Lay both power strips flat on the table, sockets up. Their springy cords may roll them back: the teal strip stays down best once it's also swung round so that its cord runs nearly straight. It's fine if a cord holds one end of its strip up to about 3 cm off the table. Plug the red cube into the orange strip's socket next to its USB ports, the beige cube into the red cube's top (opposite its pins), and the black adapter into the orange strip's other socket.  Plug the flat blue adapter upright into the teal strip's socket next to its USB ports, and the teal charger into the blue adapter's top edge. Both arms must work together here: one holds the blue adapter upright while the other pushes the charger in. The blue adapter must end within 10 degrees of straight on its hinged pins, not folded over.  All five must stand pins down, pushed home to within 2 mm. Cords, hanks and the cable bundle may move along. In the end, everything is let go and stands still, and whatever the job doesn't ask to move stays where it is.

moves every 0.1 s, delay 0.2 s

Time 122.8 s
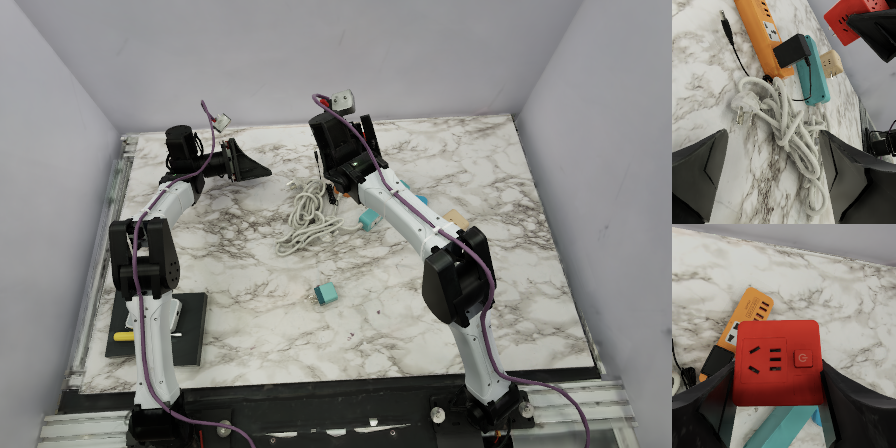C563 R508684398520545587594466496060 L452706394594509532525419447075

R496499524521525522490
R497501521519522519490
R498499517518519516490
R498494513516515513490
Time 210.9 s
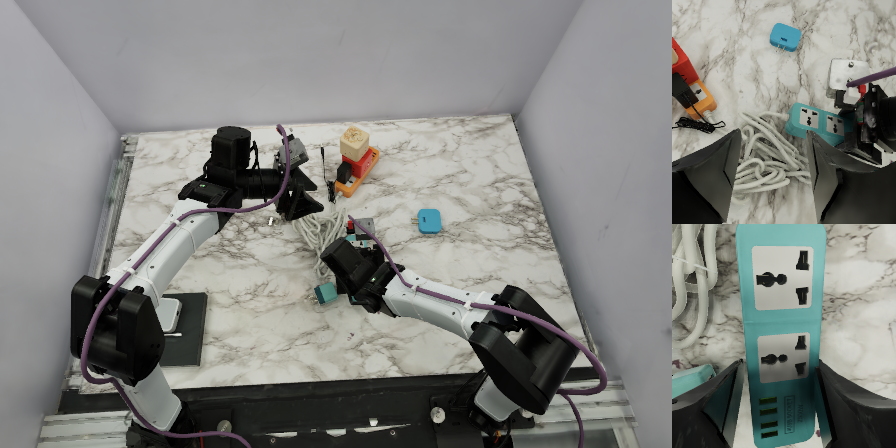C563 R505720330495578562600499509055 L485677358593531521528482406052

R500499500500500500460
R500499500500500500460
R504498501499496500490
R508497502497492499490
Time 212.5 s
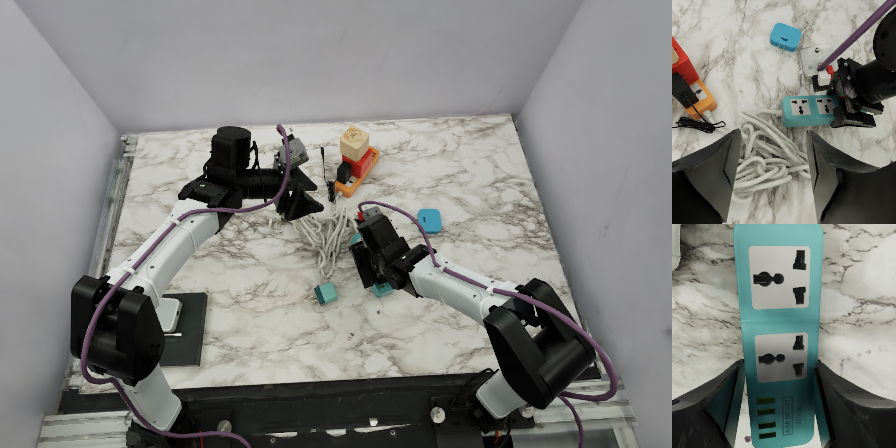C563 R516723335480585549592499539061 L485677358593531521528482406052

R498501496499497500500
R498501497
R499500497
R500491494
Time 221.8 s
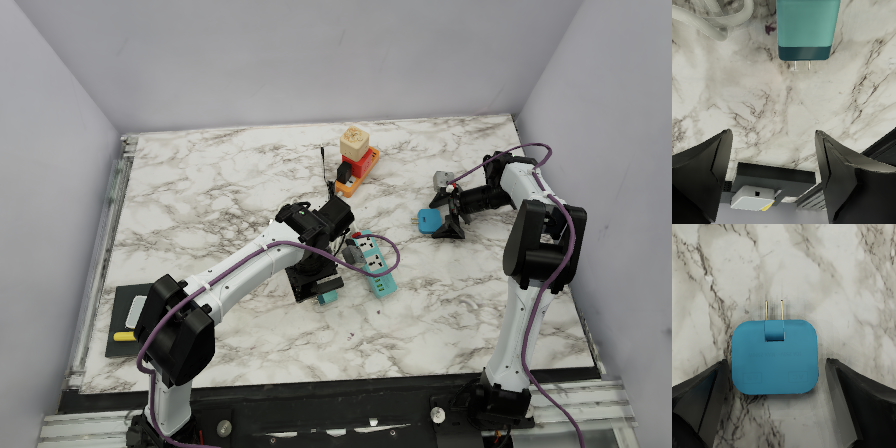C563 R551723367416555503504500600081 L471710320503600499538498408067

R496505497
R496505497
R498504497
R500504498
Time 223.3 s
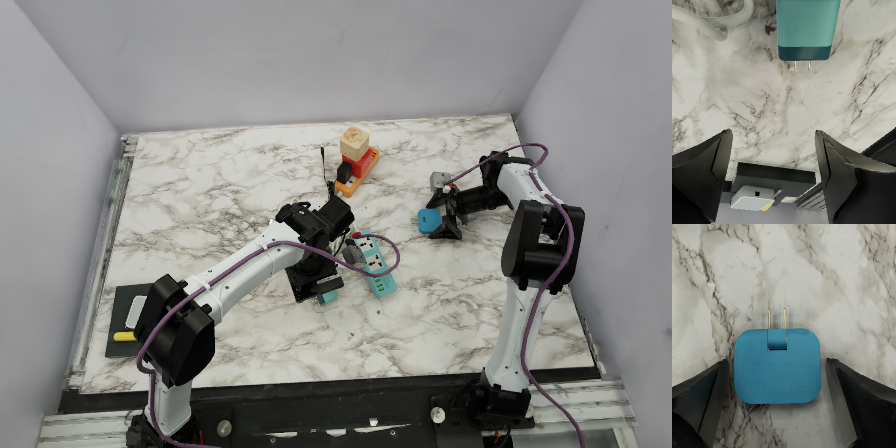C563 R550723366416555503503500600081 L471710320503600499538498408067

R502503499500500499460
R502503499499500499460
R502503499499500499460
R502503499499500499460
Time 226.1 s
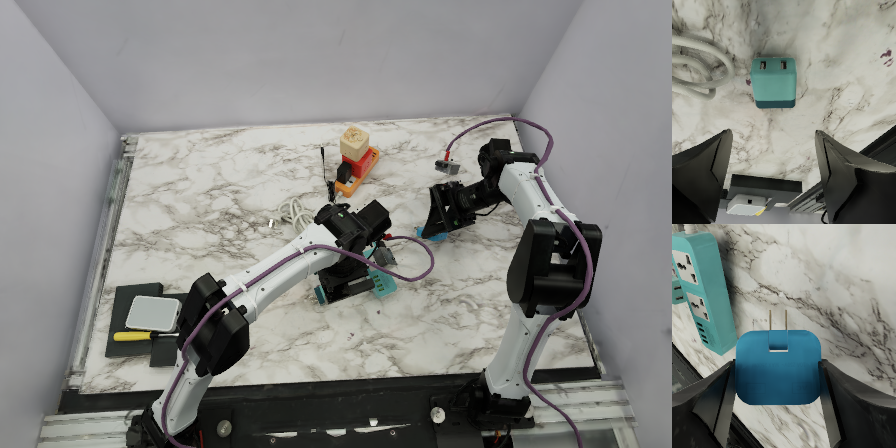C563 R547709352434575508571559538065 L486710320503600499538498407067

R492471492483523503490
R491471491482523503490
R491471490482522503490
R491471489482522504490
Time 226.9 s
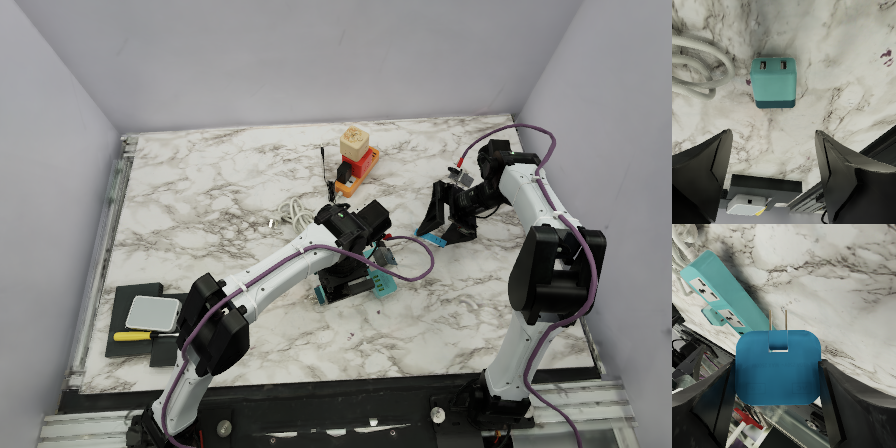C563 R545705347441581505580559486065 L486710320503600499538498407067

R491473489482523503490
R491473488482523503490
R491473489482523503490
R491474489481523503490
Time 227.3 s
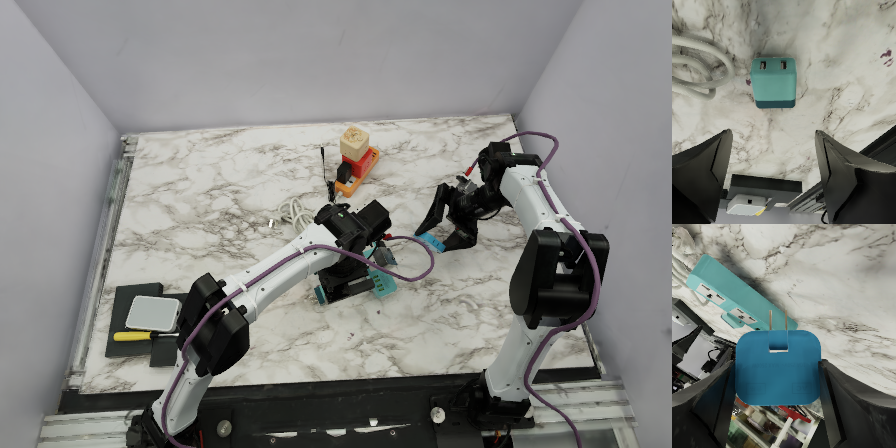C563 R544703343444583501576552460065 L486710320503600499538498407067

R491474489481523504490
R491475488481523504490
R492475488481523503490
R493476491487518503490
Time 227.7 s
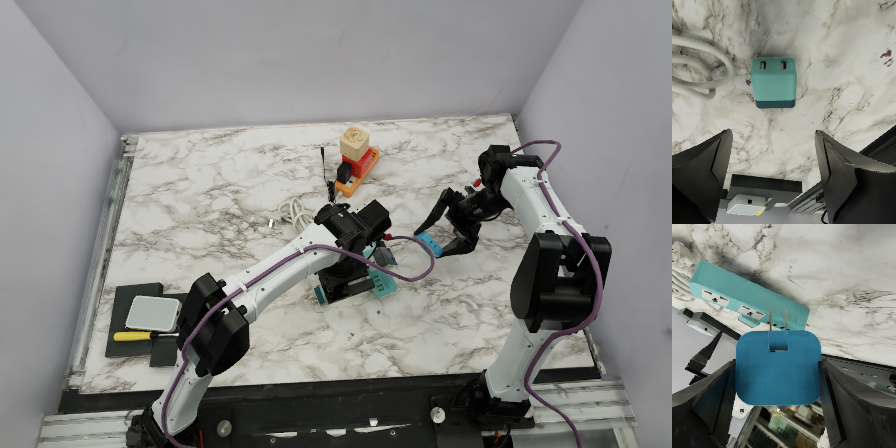C563 R543702340446584497567540438065 L486710320503600499538498407067

R493476492487517503490
R493477492487518504490
R493478493488516504490
R493480491487516504490
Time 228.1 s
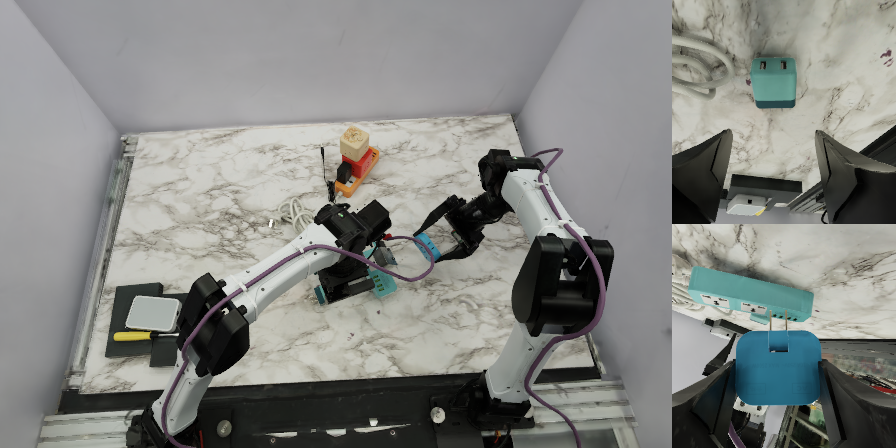C563 R542701337447585493557529423065 L486710320503600499538498407067

R493481491487517504490
R494481493490514504490
R495481495494511504490
R496479499498507504490
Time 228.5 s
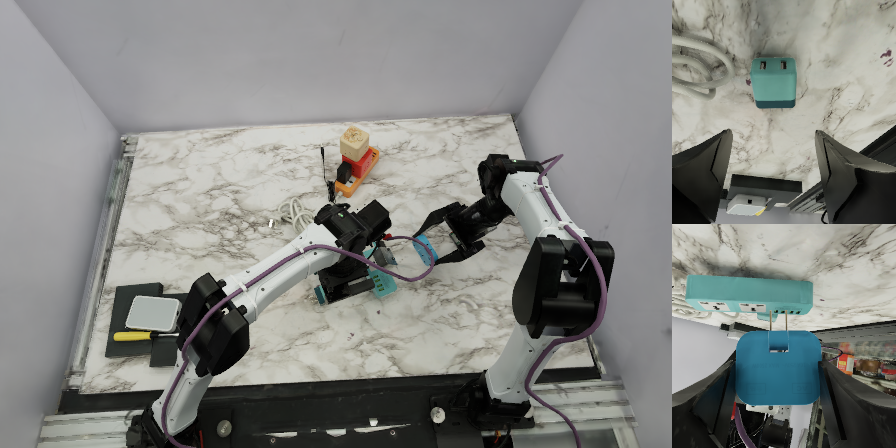C563 R541701335447584488547517413065 L486710320503600499538498407067

R497480499499505504490
R497480500500504504490
R497480500500504505490
R497481501501503505490
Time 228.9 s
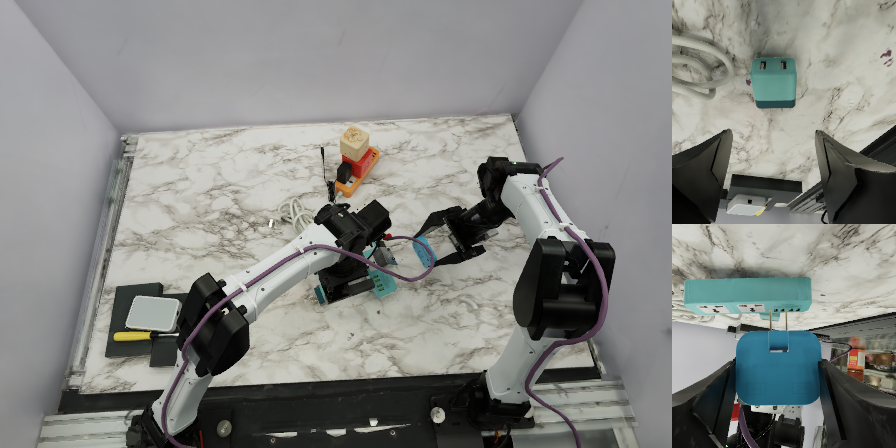C563 R541701334447584487543513411065 L486710320503600499538498407067

R497484503502503504490
R497488504502502504490
R498493505502502503490
R500497504
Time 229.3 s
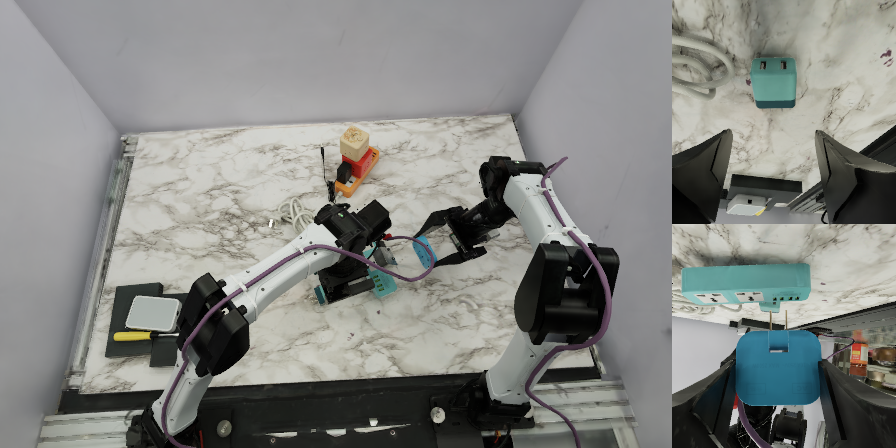C563 R540697333446583487541513410065 L486710320503600499538498407067

R501499503
R501500502
R500501502
R500502501
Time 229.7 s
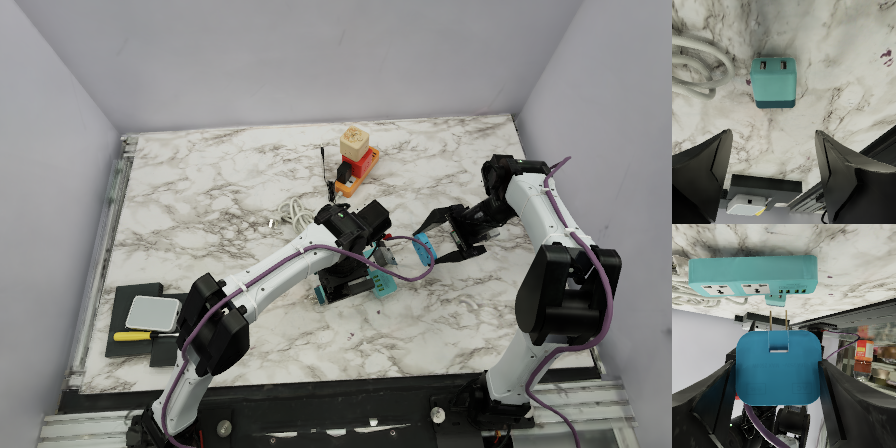C563 R540695334444582489539515409065 L486710320503600499538498407067

hold
hold
hold
hold
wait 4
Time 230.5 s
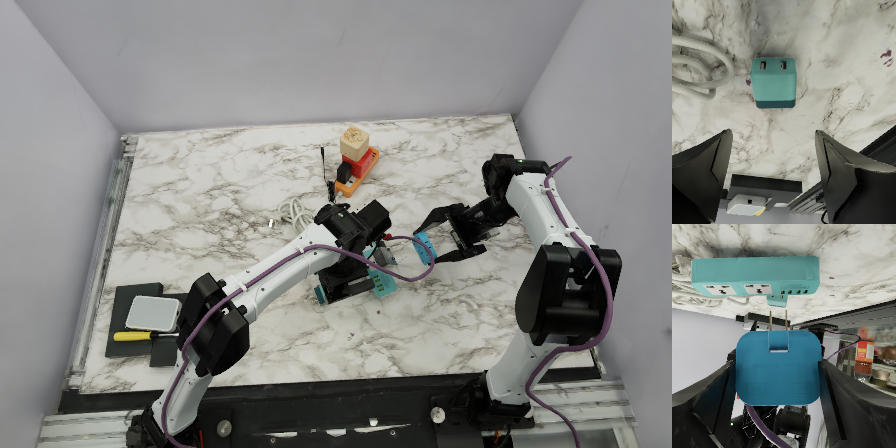C563 R540695334444582490539516409065 L486710320503600499538498407067

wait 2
L500513500
L500523501
L499531500
L497528499
L498526499
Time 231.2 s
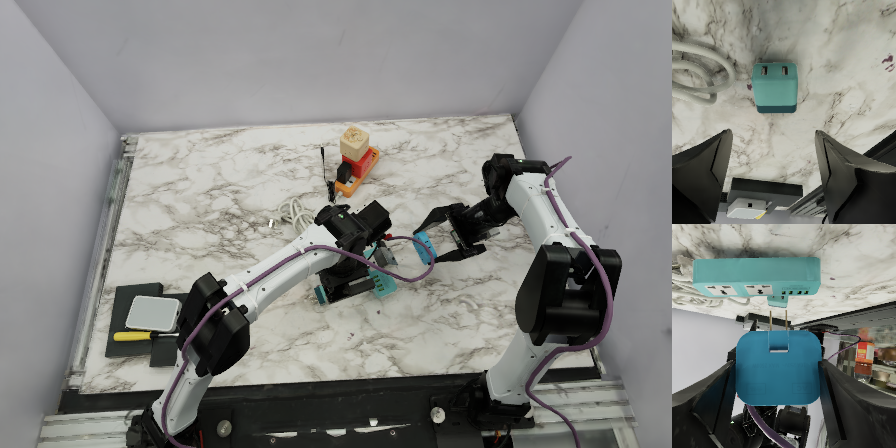C563 R540695334444582490539516409065 L486712320504600500538498407067

L498524499
L497526498
L496525497
L496523497
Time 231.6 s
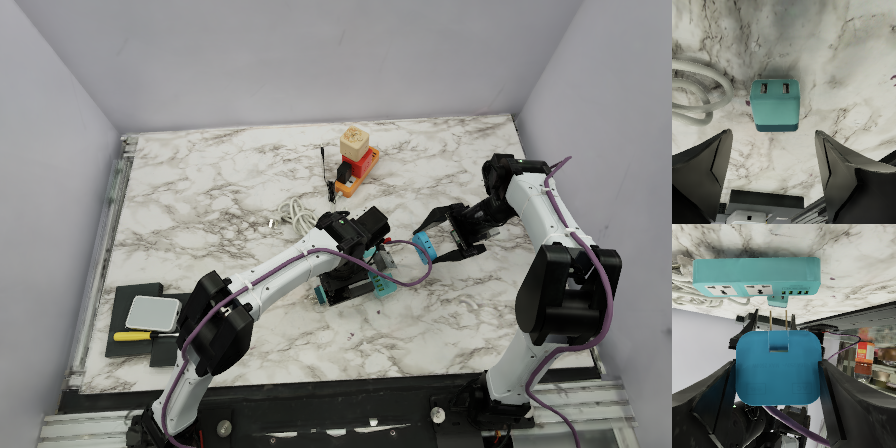C563 R540695334444582490539516409065 L487717320505600500538499407067

L496523497498499502490
L494524496498499503490
L494524496497499503492
L494524495497499503500
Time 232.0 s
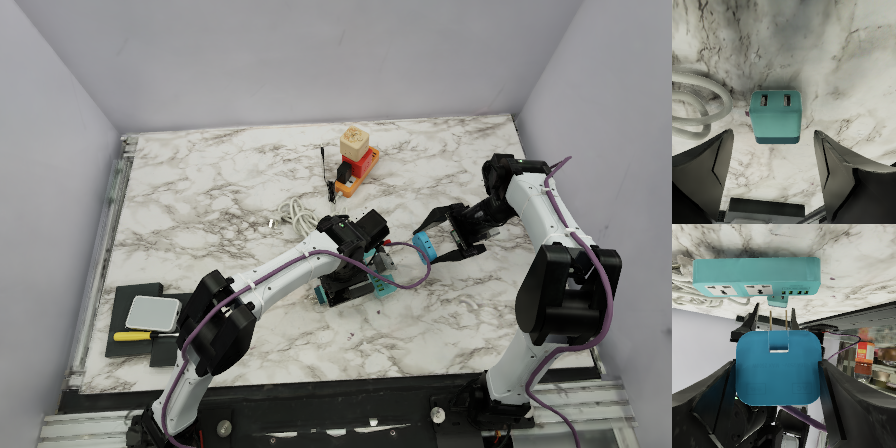C563 R540695334444582490539516409065 L487719321506600501538499407062

L494521495497499503500
L493519494497499504500
L493517495497499504500
L493516495497499504500
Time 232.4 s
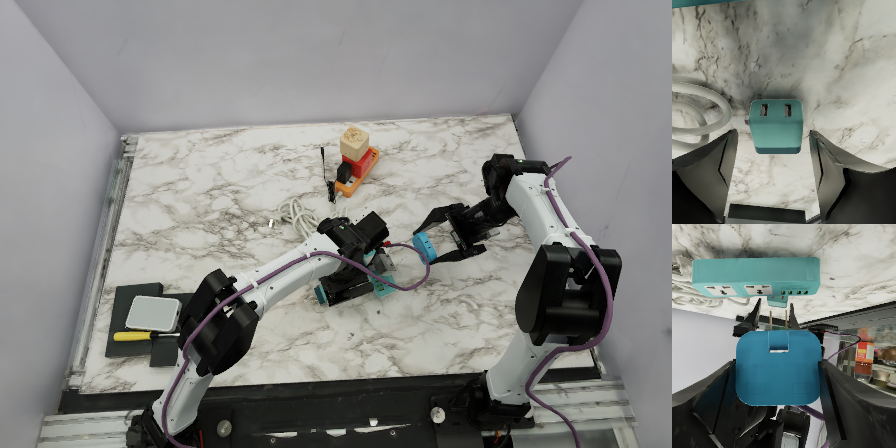C563 R540696334444582490539516409065 L487722321506600502537499407058

L493516494497499504500
L493515494497499503500
L493513495497499503500
L495509496498500502500
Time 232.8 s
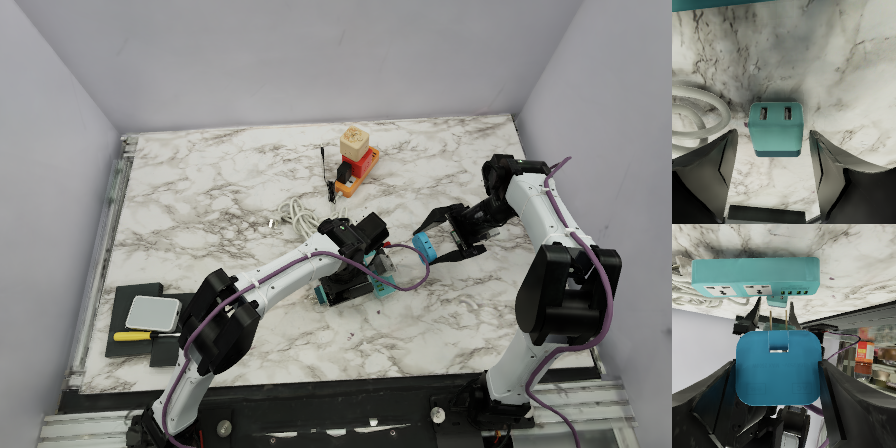C563 R540696334444582490539516409065 L487723321505600501538499407058

L498504499
hold
hold
L500498501
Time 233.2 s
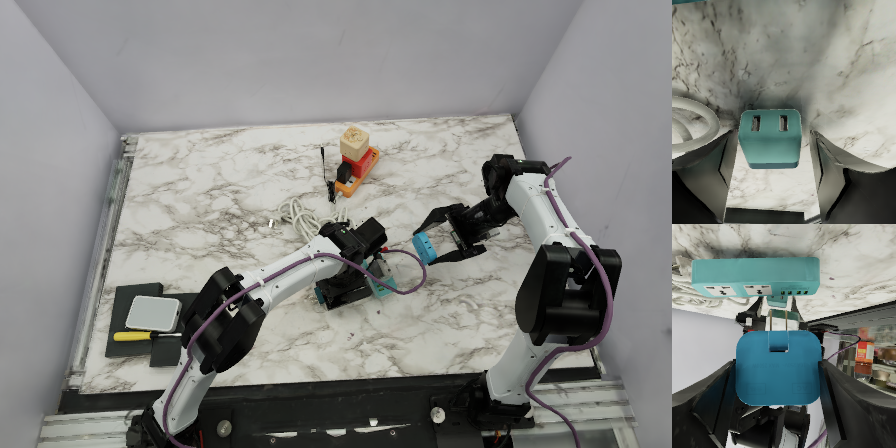C563 R540696334444582490539516409065 L486726319503600499538498407058

L500498501
L500498500
L500498500
L500498500
L500498500
L500498500
L500498500
L500498500500500500460
R500499500 L500498500500500500460
L500483500500500500460
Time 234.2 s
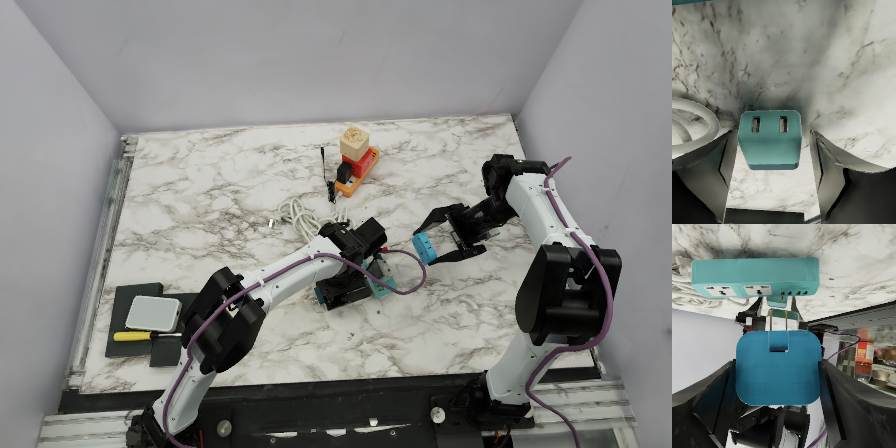C563 R540696334444582490539515409065 L486726319503600499538498407052

L500468500500500500460
L501464501501500499460
L511461500507498492460
L517464496512497486490
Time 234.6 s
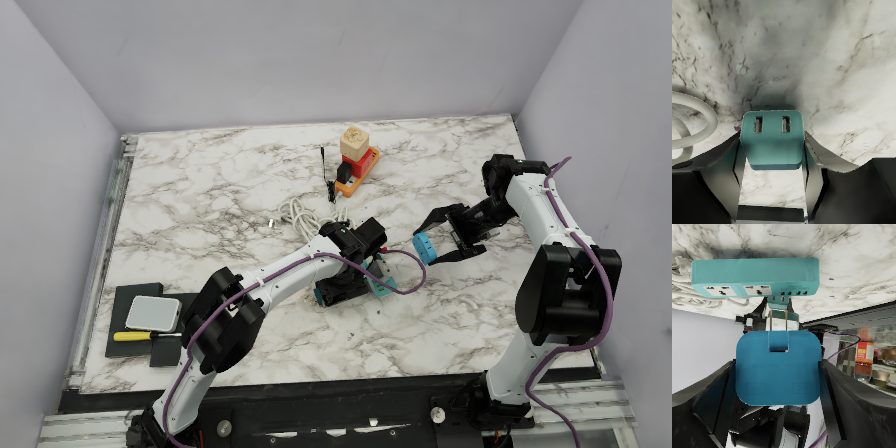C563 R540696334444582490539515409065 L485725319502600498538497407041

R486495501 L522466493516495482490
R472490502 L528468493518495479490
R470489503 L531476498516496481490
R461492503 L533481501517495480490
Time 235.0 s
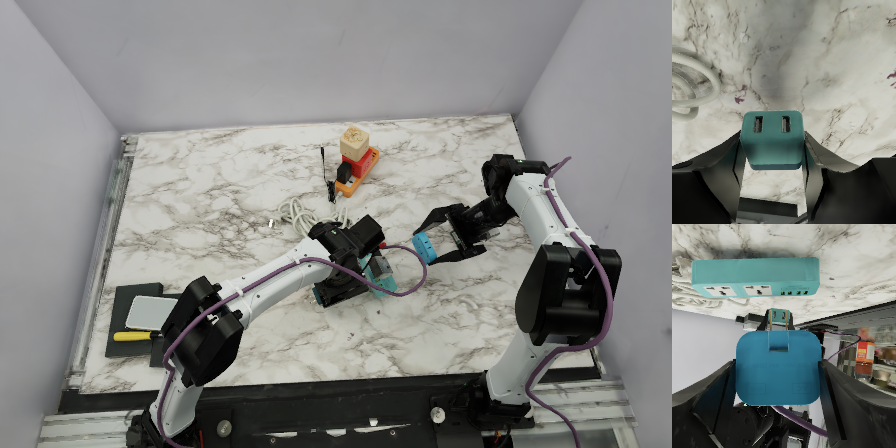C563 R539696334444582489539515409065 L486716317510599505540501408041

R459495506503502501490 L533482502518494479490
R469497508504502501490 L526485503515494483490
R469504506503502502490 L531480503517494480490
R471510506503503503490 L537477505519494477490
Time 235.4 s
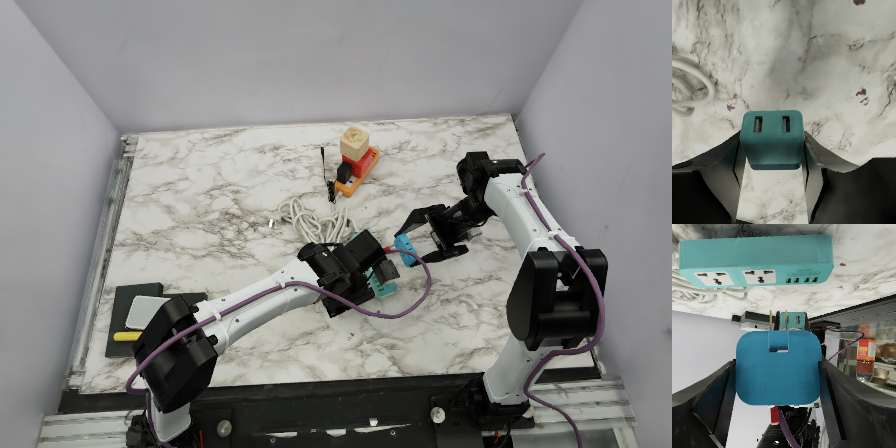C563 R528695333446583487541513410065 L491714314523596518543507410041

R477508506503503503490 L529481505516494481490
R480508507505502503490 L533480503518494479490
R485507512508502504490 L537479504520494476490
R489505511507501504490 L530481505517494479490
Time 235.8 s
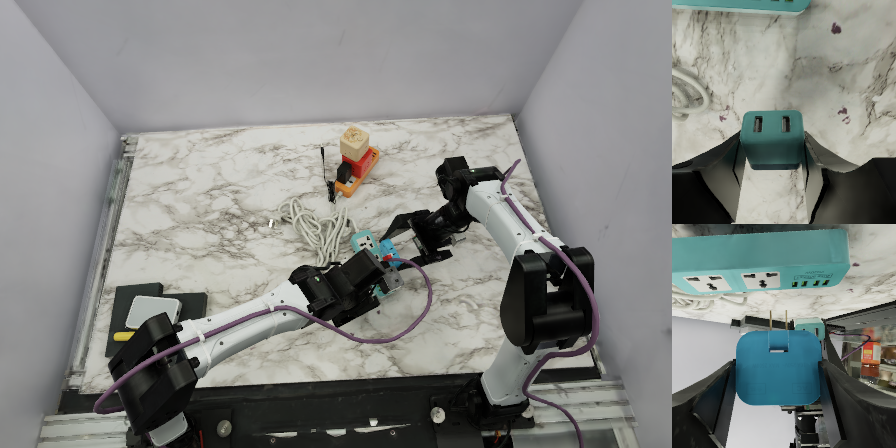C563 R522699332446583486541511409065 L497712312533589531547513413041

R490505510507501504490 L532479504516494478490
R490504510507500504490 L534476508516494477490
R490506509507500504490 L532478507517494478490
R491503507506500504490 L527478505514495482490
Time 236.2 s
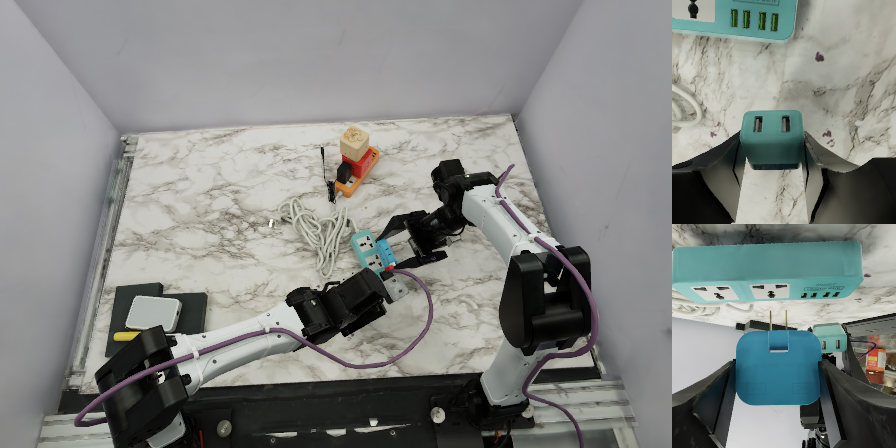C563 R520702333446584490539514409065 L501713311542580542551517416041

R491499507505499504490 L527477506513495482490
R492496506504499504490 L525476507512495482490
R493495505503499504490 L523477506512495483490
R492495504503499504490 L523478504512496483490
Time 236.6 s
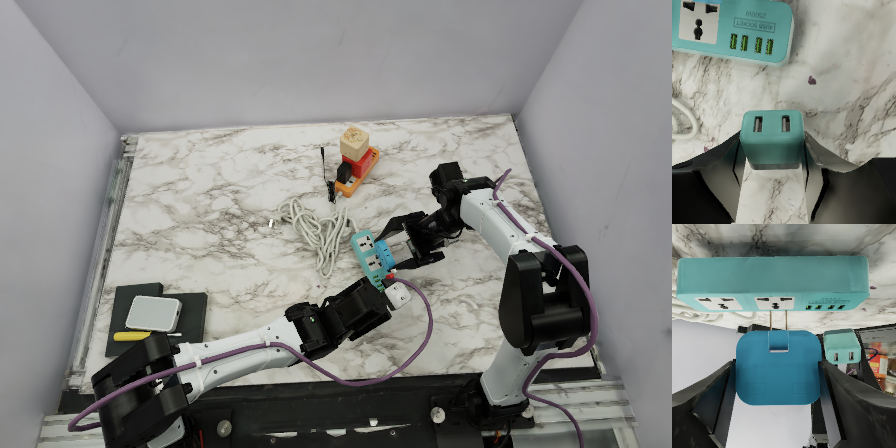C563 R520704334446584492539517409065 L505713310549571550555520419041

R492495504503499504490 L524476503512496482490
R493496504503499504490 L521477504510496484490
R495496503502500503490 L518476505508496486490
R497497502 L516476506506496488490
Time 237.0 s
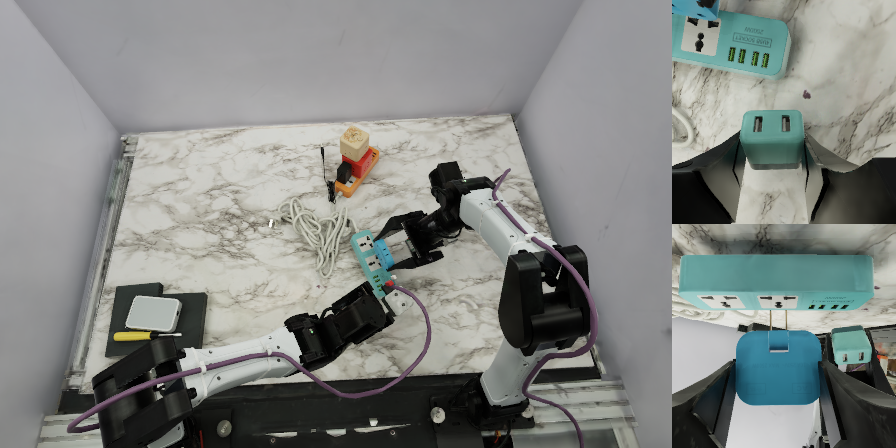C563 R519704334445583493539518410065 L508713310552564556557522421041

R499498501 L514478506505497489490
L512480504505498491490
L511481504504498491490
L510483503504498493490
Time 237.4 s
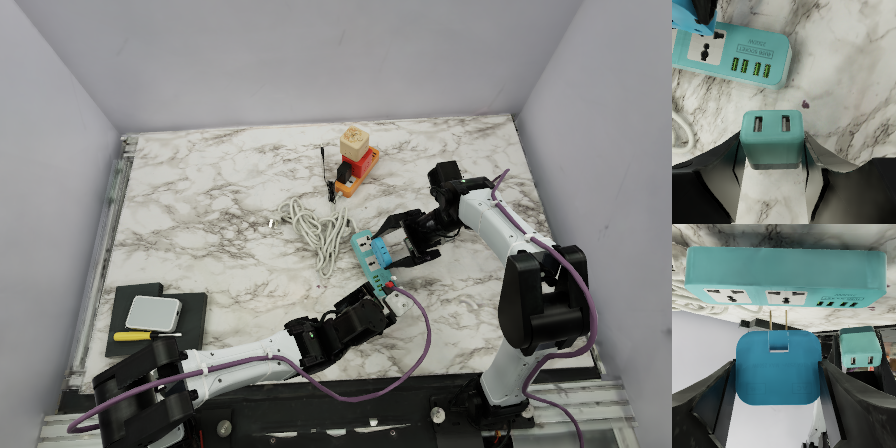C563 R518703335443582494539521410065 L510712310554560559560522423041

L507487502502499494490
L504492501501499497490
L502497501
hold
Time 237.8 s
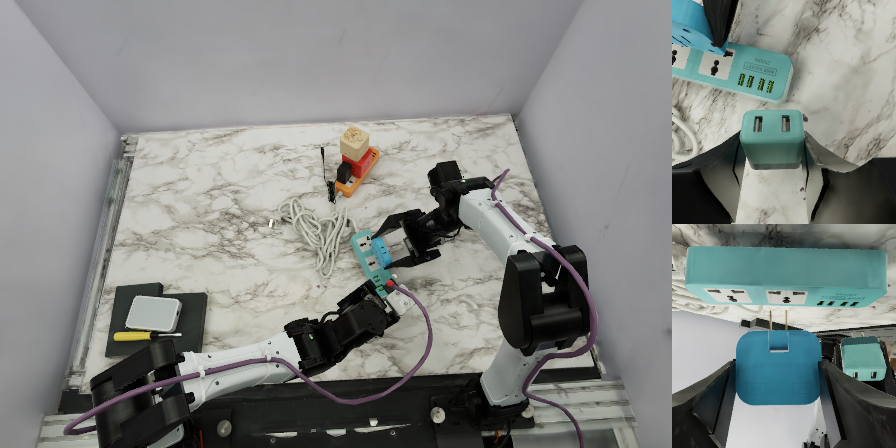C563 R518703335443582494538520410065 L512708311557554562562521424041

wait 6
R501502499
R502502499500500499490
R502503499
R502503499500500498490
R502503499
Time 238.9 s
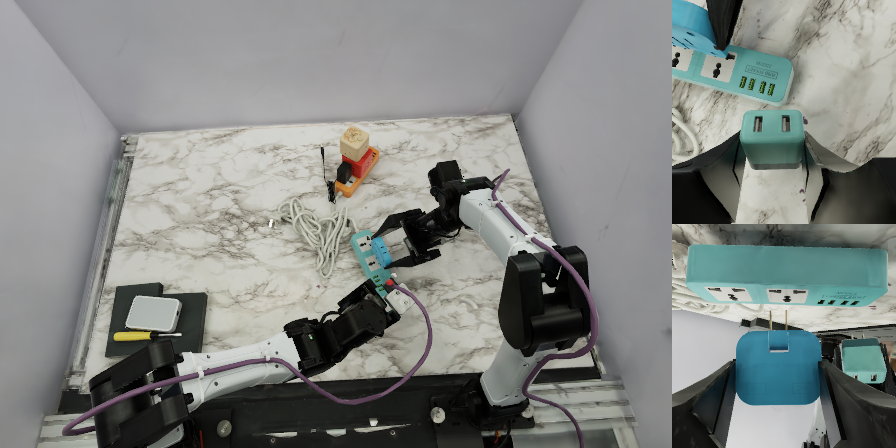C563 R518703335442582494538521410065 L512707311557554562563521425041

R502503499
R502503500
R502503500
R502503500
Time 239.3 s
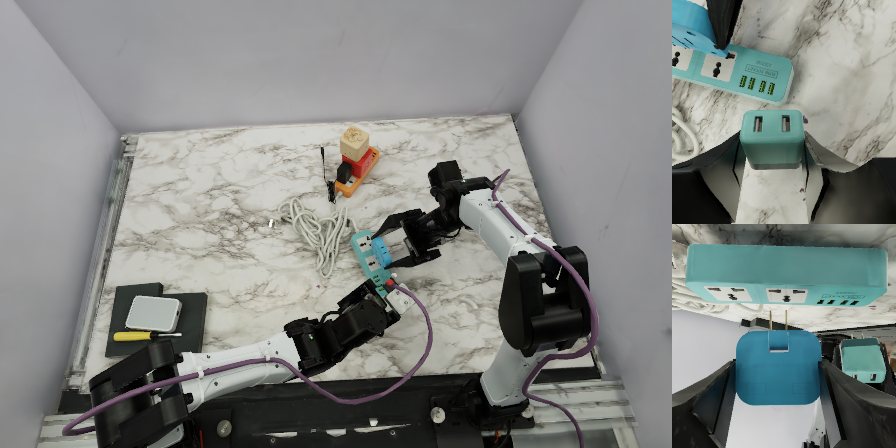C563 R518703335442582494538521410065 L512707311557554562563521425041

R502503500
R501502500
hold
hold
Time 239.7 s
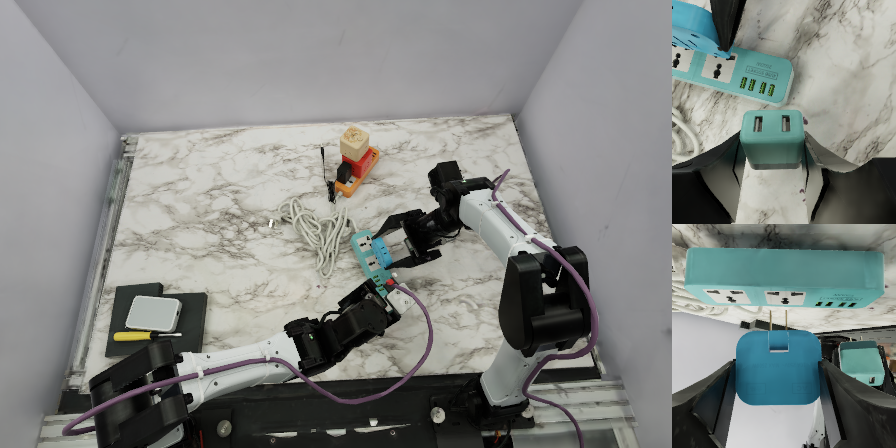C563 R518703335443582494539520410065 L513707311557554562563521425041

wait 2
R500502500499500500490
R500504500
R500505499498500500490
R500507500497500500490
R500508500497500500490
R500510500496500500490
R500512499496500500490
R500513499495500499490
R500515499495500499490
R500515499494500499490
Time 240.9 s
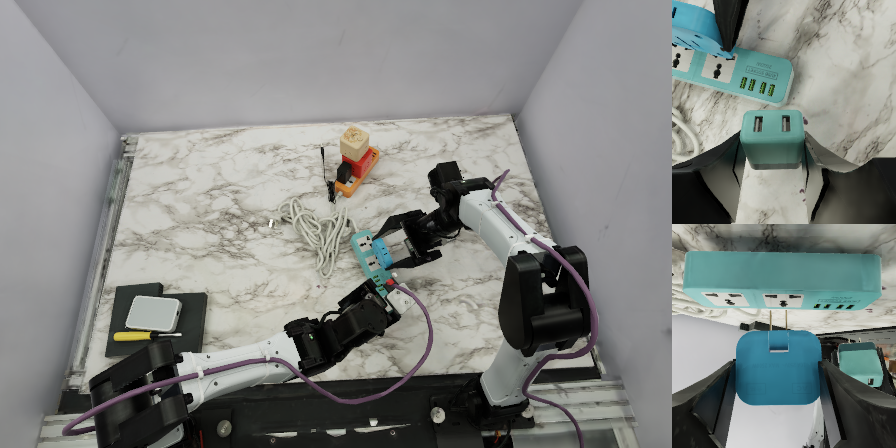C563 R518704335444583494539520410065 L513707311557554562563521425041

R500515499494500500490
R500515499494500500490
R500513499495500500490
R500510500496500500490
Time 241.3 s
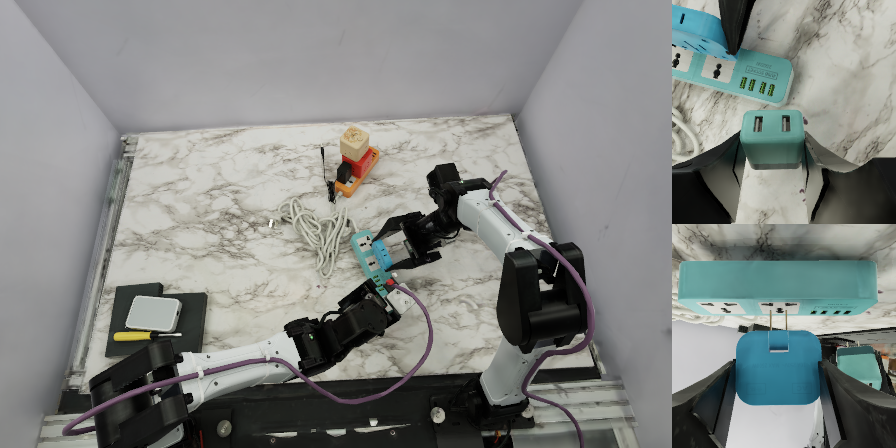C563 R519706335445583492539517410065 L513707311557554562563521425041

R500509500497500500490
R500508500497500500490
R500508500497500500490
R500508500497500500490
R500508500497500500490
R500505500
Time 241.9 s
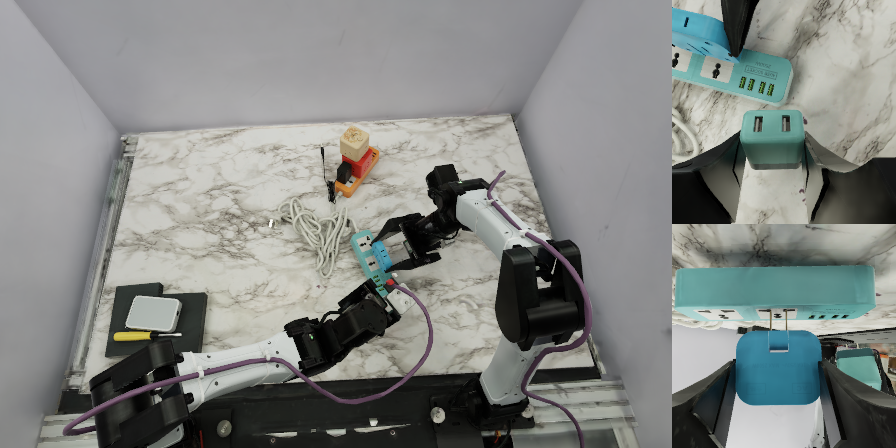C563 R519707334445583491539516409065 L513707311557554562562521425041

hold
hold
R500498501
R500498501
